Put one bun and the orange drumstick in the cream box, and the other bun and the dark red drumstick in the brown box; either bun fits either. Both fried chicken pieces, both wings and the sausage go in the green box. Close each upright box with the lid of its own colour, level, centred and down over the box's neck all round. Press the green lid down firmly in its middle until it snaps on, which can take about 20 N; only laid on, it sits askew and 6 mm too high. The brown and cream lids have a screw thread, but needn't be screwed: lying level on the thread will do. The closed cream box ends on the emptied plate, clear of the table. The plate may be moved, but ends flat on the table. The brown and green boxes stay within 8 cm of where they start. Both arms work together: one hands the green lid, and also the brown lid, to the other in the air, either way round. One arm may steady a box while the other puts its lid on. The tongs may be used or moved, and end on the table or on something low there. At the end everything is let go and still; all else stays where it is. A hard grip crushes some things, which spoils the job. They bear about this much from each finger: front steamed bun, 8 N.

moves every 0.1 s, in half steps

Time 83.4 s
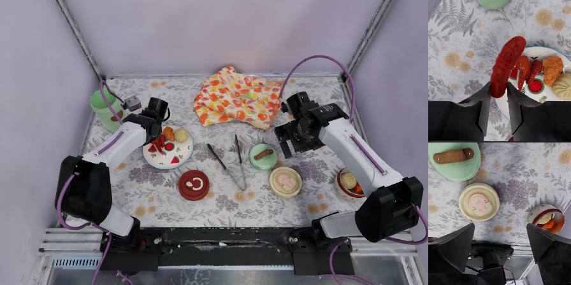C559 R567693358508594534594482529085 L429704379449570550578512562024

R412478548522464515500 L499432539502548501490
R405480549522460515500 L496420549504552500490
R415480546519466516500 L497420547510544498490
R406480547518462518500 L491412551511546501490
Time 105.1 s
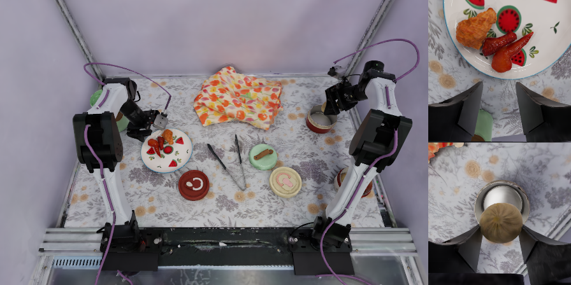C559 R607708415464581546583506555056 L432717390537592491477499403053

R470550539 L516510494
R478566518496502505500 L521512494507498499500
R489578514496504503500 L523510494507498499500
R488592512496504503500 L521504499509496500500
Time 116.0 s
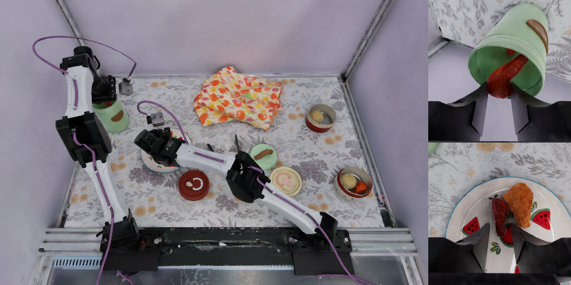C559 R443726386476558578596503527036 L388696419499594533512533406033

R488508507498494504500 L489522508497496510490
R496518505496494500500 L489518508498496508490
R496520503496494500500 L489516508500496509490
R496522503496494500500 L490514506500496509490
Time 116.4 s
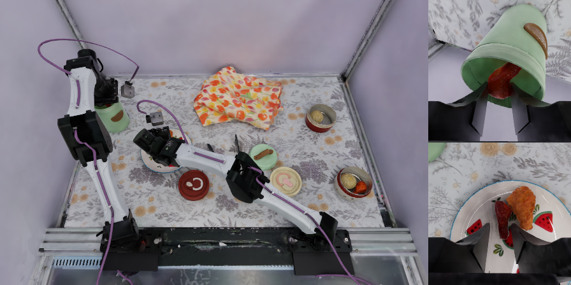C559 R442725386475557578596504528036 L388700419498595531511531406033

R498524504496494498500 L490514506500496509490
R499526502495494497500 L492512507498496508490
R499526502495494497500 L492512507498496508490
R499526502495494497500 L492510507498496508490
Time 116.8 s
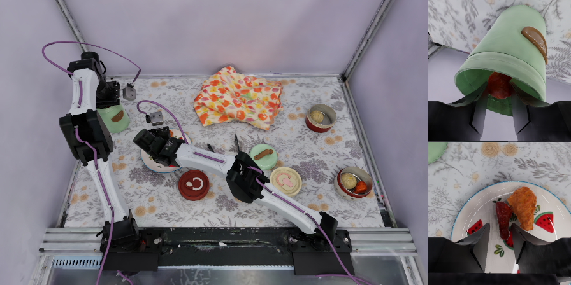C559 R442725386475557578596504528036 L388702419497596529510529405033

R501526503495494497500 L492502507501496507490
R501526503495494497500 L490496506504496506490
R499524502495494497500 L491496505502496505490
R501524503495496497500 L491496505502496505490
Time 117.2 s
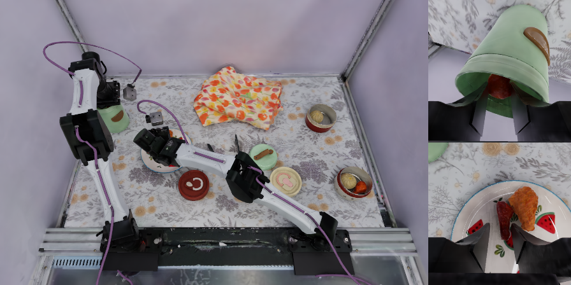C559 R441726386474558577596504529036 L388703419496596529510529405033

R504522502 L492496503502496505490
R502510501 L492496503502496505490
R499494502 L495498502
R500494500 L495498502
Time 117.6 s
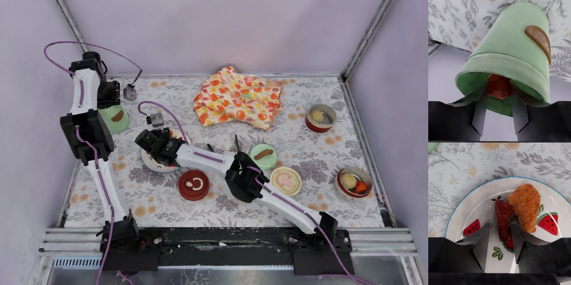C559 R442729387474559576595503530036 L387703420494595529511530405033

R500496500 L496498503
R500496500
R500494500
R500496500
R500494500
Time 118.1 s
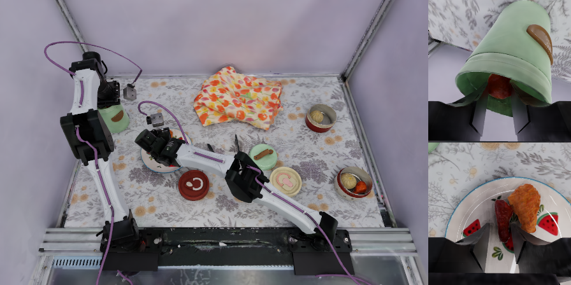C559 R442729387474559576595504530036 L387703420493595529511530405033

R500496500
R500496500
R500496500
R500496500
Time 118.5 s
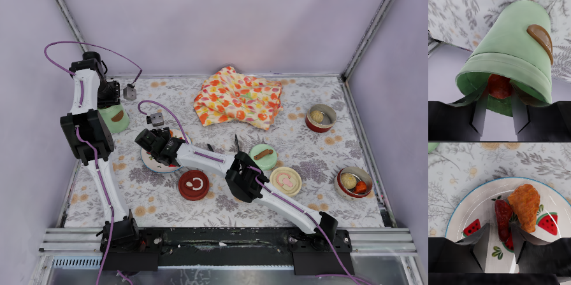C559 R442728387474560576595504530036 L387703420493595529511530405033

hold
hold
L500498500500500500514
L500498500500500500507
L500496500500500500507
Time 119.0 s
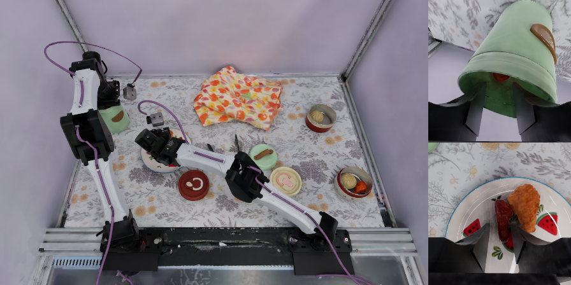C559 R442728387474560576595504530036 L387703420493595530511531405041

L501496498
R500498500502500501464 L500482500501500498500
R500498500502500501464 L497468501504500497500
R500498500502500501478 L495442502510498494500
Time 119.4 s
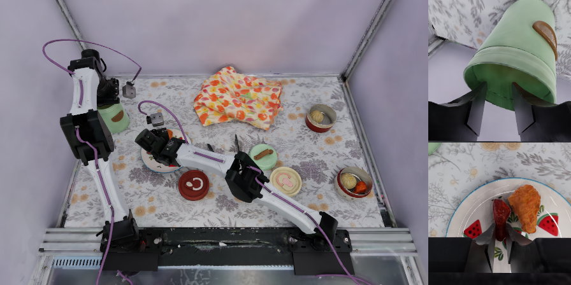C559 R442729387473559576595504530016 L386700421492595531511532406040

R501498498501500498484 L495426502513498491500
R504498497499500497484 L494440499512498490500
R501492498499500497484 L495436491514490489500
R501486498 L500438482513484486500
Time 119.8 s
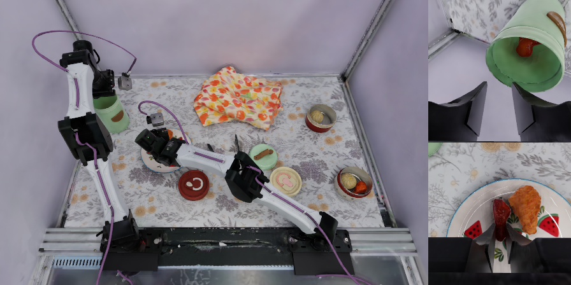C559 R442728387474559576595504530016 L386690422494592538513539409040

R498466499500500500490 L513436473512474484500
R492446503505500504490 L521422470514464485500
R495424502505504509490 L529420468516458486500
R500408500506506510490 L537418465515456487500
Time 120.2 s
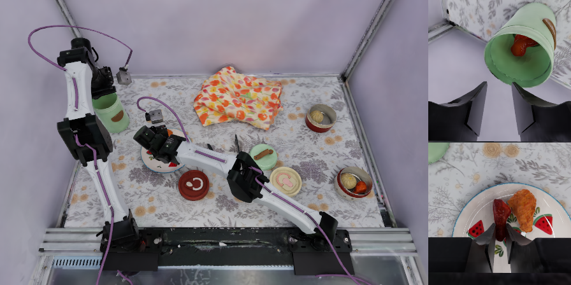C559 R442723387474559576595504530016 L388686419494592539530539413040

R501408498506506510490 L534426467513462491500
R515394501509510513490 L535436466510460489500
R525372503510514516490 L532444462508456488500
R524366505511514519490 L526448466509460491500
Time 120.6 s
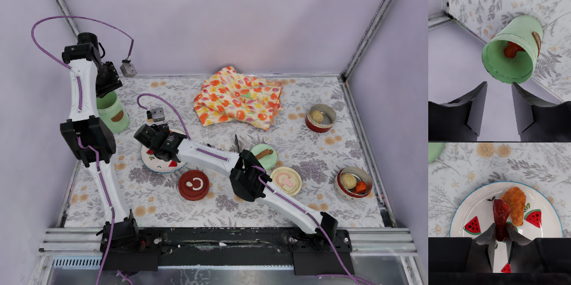C559 R445718386477560577596503527016 L394682417492591540546539420040

R531358513516516526490 L526450464510460489500
R551382518515518523490 L529448463510462489500
R561408521513518520490 L530450461510464489500
R563404535515520525490 L534458461508462488522
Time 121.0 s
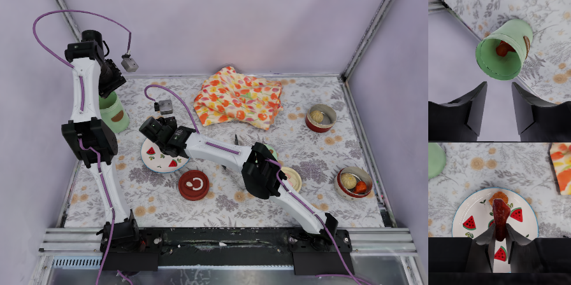C559 R454707386479557580597505522016 L399679414490591540561537430043

R565406540516520526490 L537464460509462486522
R567412535516518526490 L534472461507462486516
R569414536517518524490 L534478461507462486500
R569418536517518524490 L535478466509462486500
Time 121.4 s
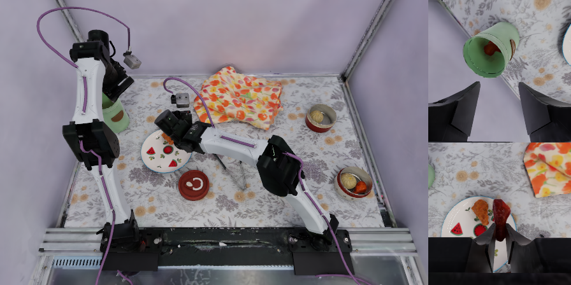C559 R466701389483554582599509515016 L405678409490592538574533441061

R567424535516516521490 L535482466509462486500
R572432535515518519490 L536484473511462486500
R577438533514516516490 L536486477513462486500
R580442532514516516490 L536488482514462485500
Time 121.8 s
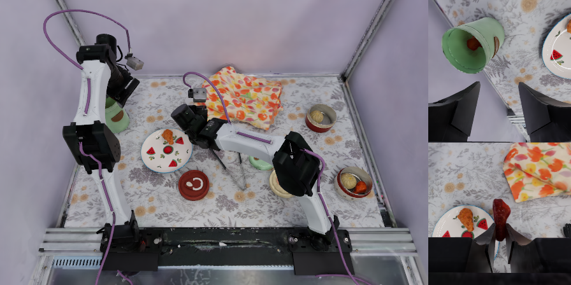C559 R479697393488552585599511508016 L411680404490593535584526453061

R583444531514516513490 L536494486516462486500
R582446533512516512490 L537498487516462486500
R574448531513516511490 L534498490516462486500
R577456529510514507490 L532498493516464486500
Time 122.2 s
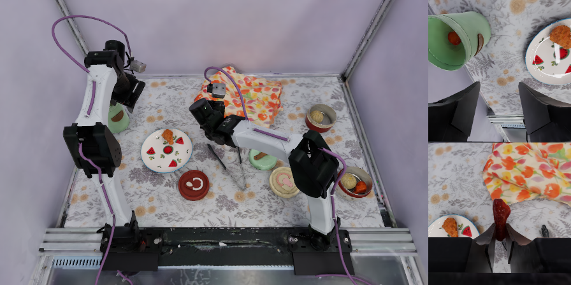C559 R494695396494550586599513500016 L418684400491594533592520467061

R581462526509514504490 L530500497518464486500
R585466526508514502490 L531504495515464487500
R563466522508510502490 L523496498515472492500
R561468521508510502490 L523498502515472492500
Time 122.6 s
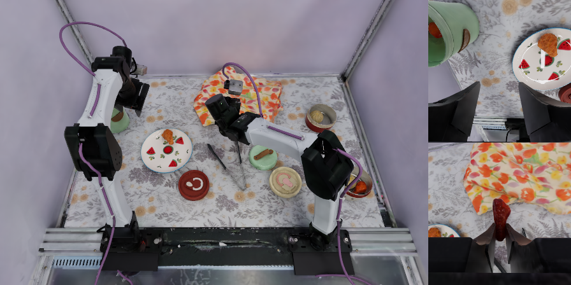C559 R507694399501550586599512492016 L422689398492594532597515481061

R566472521507508499490 L524504501516470490500
R581476522504510495490 L528510498516468490500
R566474521505508498490 L521502499515474492500
R564474520504508497490 L522500504517474493500
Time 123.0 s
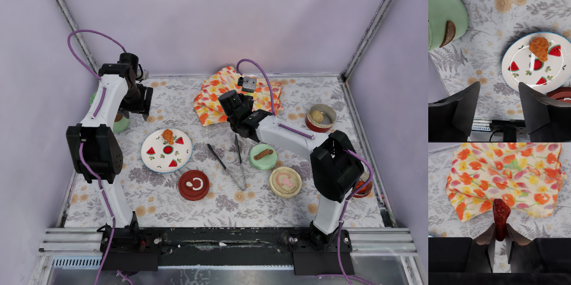C559 R519693401508551586598509485016 L427694396493595531599510493061

R564480515502506496490 L522502506517472493500
R577486515498508495490 L526510502515470492500
R563486513498506495490 L518504504513474495500
R564488511496506494490 L522508506514474494500
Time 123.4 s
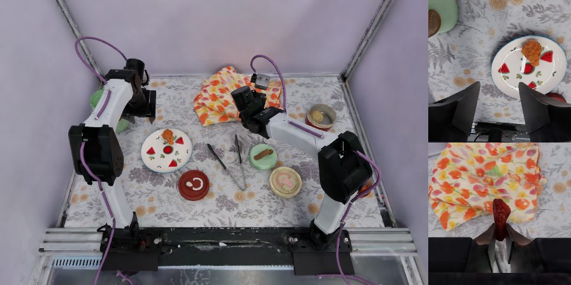C559 R531693404516551585597507478016 L431699395492595531600507505061

R564494507495504493490 L526512506514472494500
R579500507491506491490 L530524501512468493500
R565498507493504492490 L522512504513474495500
R565496507491504491490 L530516508515470496500
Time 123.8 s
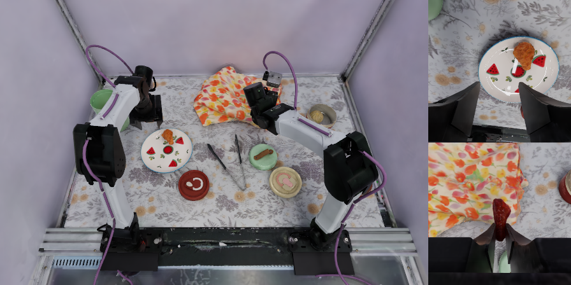C559 R542694406523553581596502472016 L436705393492595529599504516061

R564498505488502492490 L534522508515468496500
R572502504486504491490 L538530505513464495500
R584502505485506490490 L540530504513466495500
R584502505485506490490 L538526509513468495500
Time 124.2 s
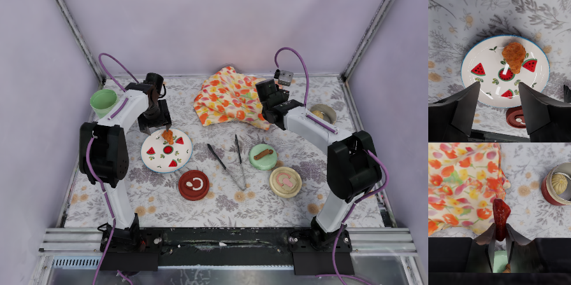C559 R554696406530558576594495467016 L443711392490595529596501529061

R582504505483506489490 L535528510512468497500
R556498505487502494490 L521518512510476498500
R555498507487502494490 L513516511508480502500
R556498512485502495490 L505516509505484503500
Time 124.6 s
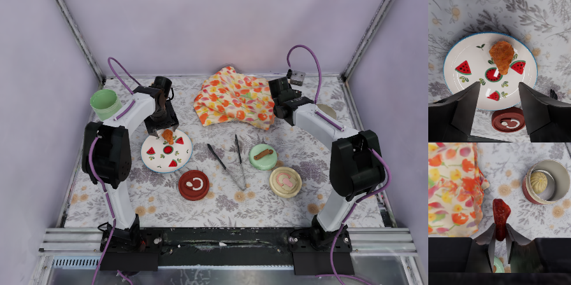C559 R566699406536562569592488462016 L449713392490594531593498538061

R573500515483504494490 L504520506503486504500
R558498517487504496490 L498520504503490504500
R557512515482502496490 L496518503502494505500
R558520513476502495490 L494514504502496505500
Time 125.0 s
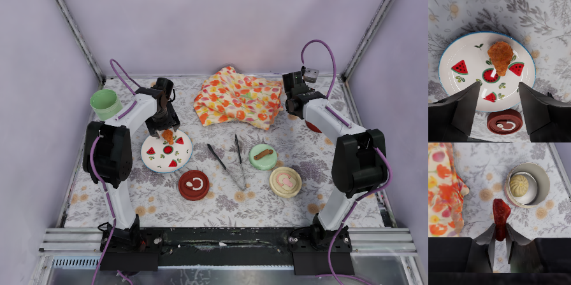C559 R577698406542565564589484457016 L449714392489594531591497541061

R571522514474502494490 L493510505502496505500
R560516514479502497490 L491510505502496505500
R563518508477502498490 L491510505
R560518509477502498490 L491508505
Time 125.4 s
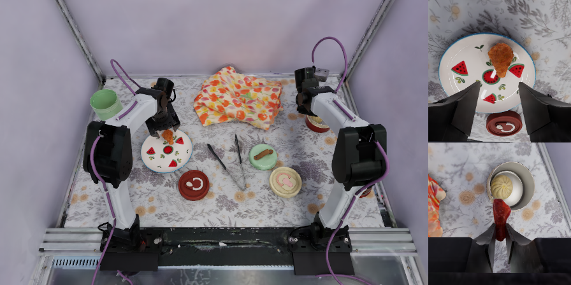C559 R589701407546571553587477455016 L449715393487594532591498542061

R566520515474502498490 L495508502
R551518509479502498490 L497504501
R544518506480500499490
R530514506482498500490
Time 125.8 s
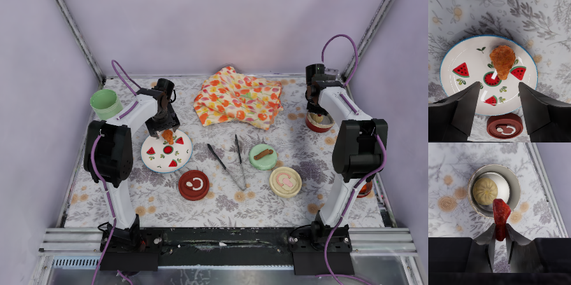C559 R599704407549575544584472454016 L448715393486594532590499543061

R531510510484498501490
R530512512486498502490
R530512508486500502490
R522512506488498503490
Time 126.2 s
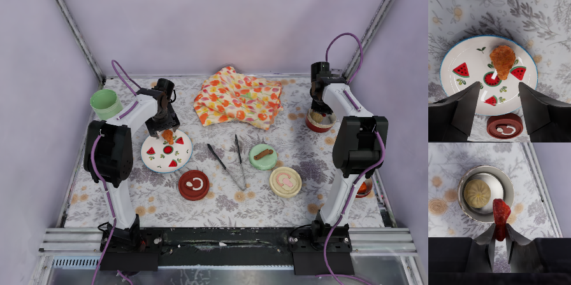C559 R604705407550577539583469454016 L448715393486594532590499543061

R516508508490498502490
R514508509490496502490
R515508510490498502490
R516508512492498503490
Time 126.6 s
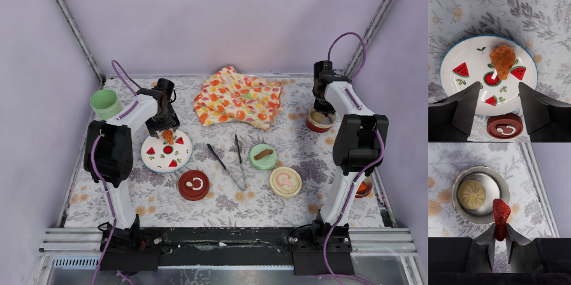C559 R606706407550579536583467455016 L448715393486594532590499543061

R511508510495498502490
R505506509495496502490
R500504509
R499504511
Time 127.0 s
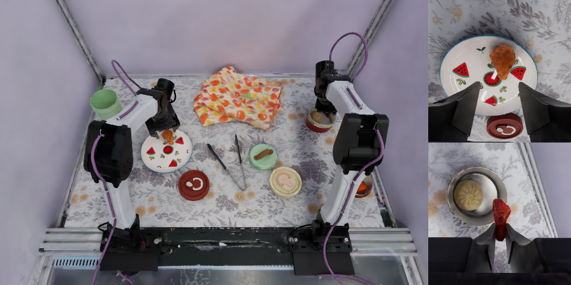C559 R607706407550579534583467455016 L448715393486594532590499543061

R498504513
R498504513
R499504511
R500502504
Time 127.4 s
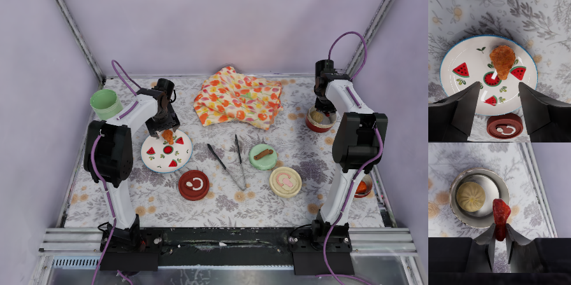C559 R607707408549580534584467457016 L448715393486594532590499543061

hold
hold
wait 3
R501500507 L500506504
R504502515 L498514508
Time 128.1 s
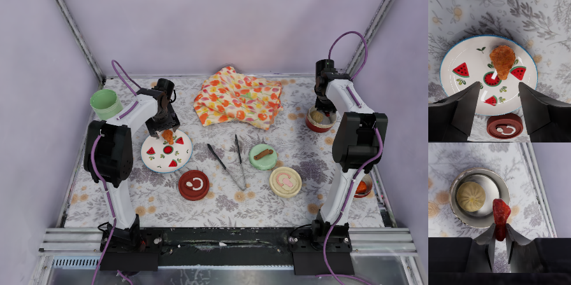C559 R607707409549580535584467457016 L448716393485594532590499543061

R506504523 L498530519
R507508526 L497542530
R508516520 L498556537
R506522514 L496560540
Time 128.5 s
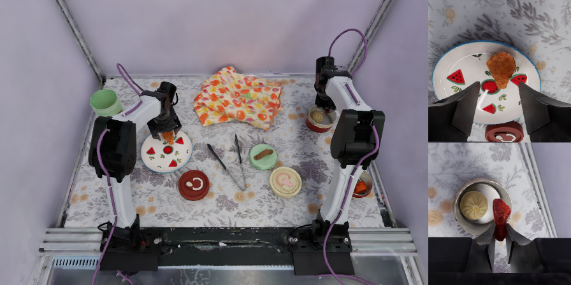C559 R608707413549580535584467457016 L449722394485594529590501543061

R510540507 L494550535506502496500
R513552506 L493540528506502496500
R516568508 L493524519506502496500
R518584504 L493516514505504498500
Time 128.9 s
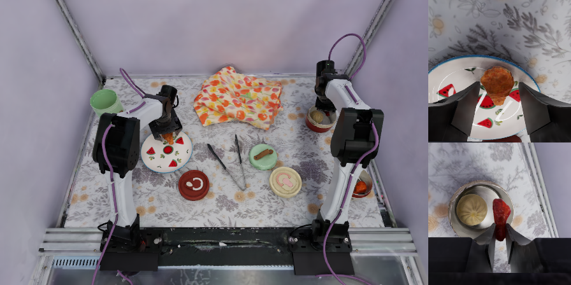C559 R610714413549580534584467457016 L449729398486594531590500543061

R515578505 L495510511
R512566508 L492508507
R506540510 L493506505
R503522508 L492506503
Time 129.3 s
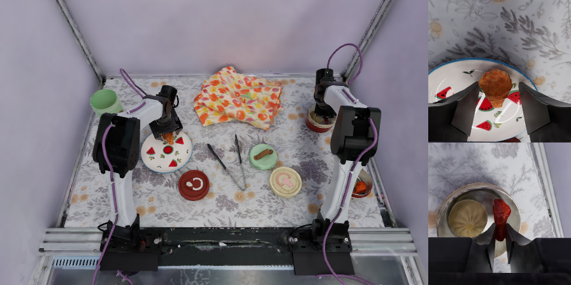C559 R612722414549581533584466457016 L449729399486594532590499543061

R500514504 L492506503
R500514500 L492506503
R500514496 L493506501
R498514495 L495504502
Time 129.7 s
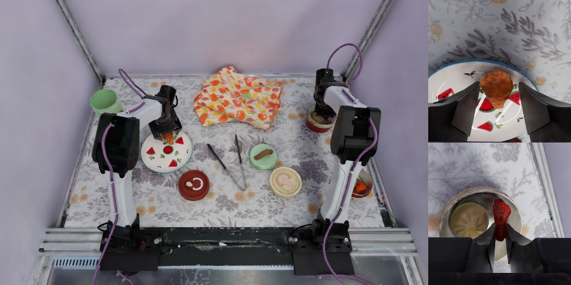C559 R612723414549580534584467457016 L448729399487594532591498542061

R498512495 L497504501500500500460
R498506499 L497504501500500500460
R499500502502500501514 L497502501500498500460
R499498502502500501507 L498500499499498502460
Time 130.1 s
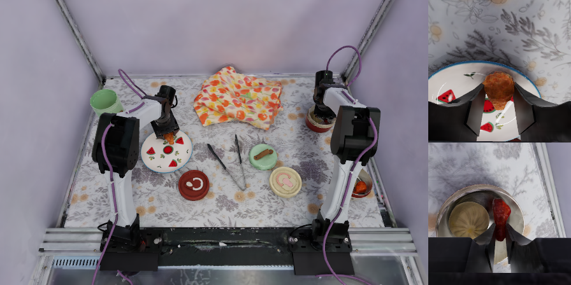C559 R612724414549580534584467457016 L448729399487594532591498542040

R500498500500500500506 L497500501499498502460
L498498504499498502460
R499486502 L499486506
R497476505 L499472511
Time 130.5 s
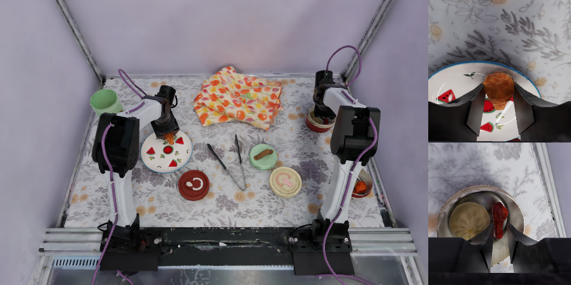C559 R612724414549580534584467457023 L448729399487594532591498542040

R492448507 L497444514
R486418511 L496416518502500501490
R479392506498504504500 L487386518506502501490
R476378490494510508500 L479372512508504502490
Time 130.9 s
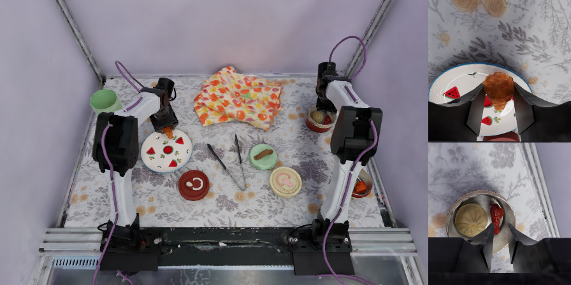C559 R612714417549580535584468456023 L447722403487594532591498542040

R456388467488516516517 L466358506508506502490
R438410445482520523517 L455340505512506503490
R440460440479516521513 L468360502513506502490
R428498429473518523500 L470368499513506500490
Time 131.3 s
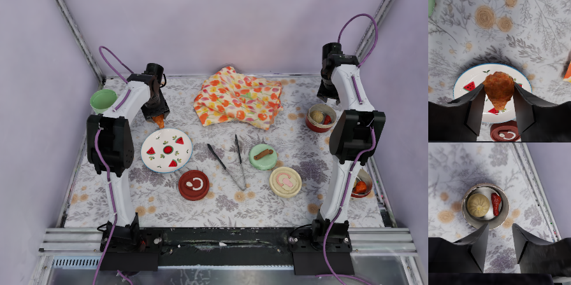C559 R607698414545583532583473451039 L441708406486592535591498541040

R420516427475518524500 L469380491511508501490
R413512431480520523500 L466384492511508501490
R405508436484522523500 L457378497513508500490
R403508435486522524500 L454378498513508500490
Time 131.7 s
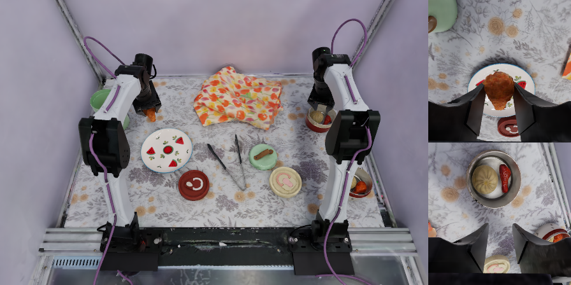C559 R596701407539590521582477447040 L434699407485592537592499540040

R404510429486524524500 L455376496514510498490
R403508426487526527500 L452380499516510499490
R404498427491526527500 L447390499514512498490
R404488431494526526500 L444396497513512500490
